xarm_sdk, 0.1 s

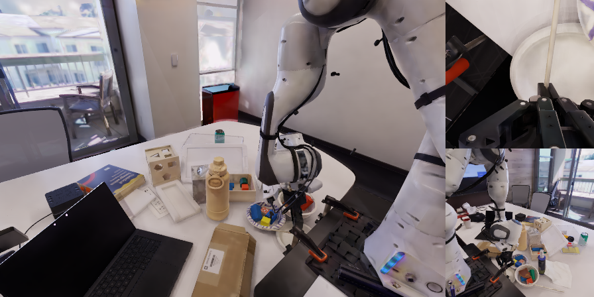R 250 -16 60, -33 11 -94, 58 -76 -29, 4. Camera 44 530 667, 65 -60 -48, -67 -74 1
arm.set_servo_cartesian([249.5, -15.8, 59.7, -162.5, 10.8, 40.5])
arm.set_gripper_position(40)

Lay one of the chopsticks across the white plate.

arm.set_servo_cartesian([248.7, -26.4, 41.5, -162.5, 10.4, 41.2])
arm.set_gripper_position(0)
